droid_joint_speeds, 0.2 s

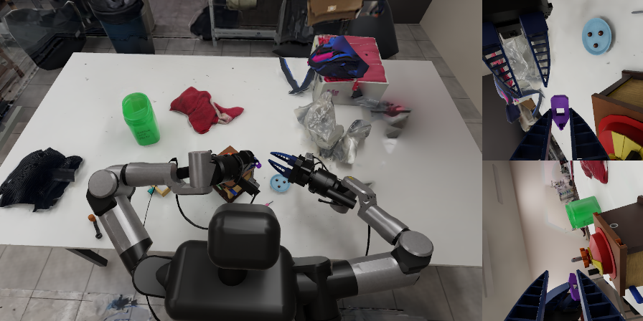R joints -37 -91 42 -113 -27 -33 70, 436 -117 217, 49 87 2, -23 15 -96, 33. L joints -104 64 -63 -123 -107 -57 -45, 413 -51 217, 55 -57 -61, -34 52 -78, 19. Camera -130 -32 1051, 55 3 -83, 5 -100 0

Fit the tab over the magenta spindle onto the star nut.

[0.15, 0.02, -0.07, -0.05, -0.20, -0.01, -0.04, 0.66, 0.08, -0.05, 0.00, 0.06, -0.21, 0.10, -0.21, 1.00]
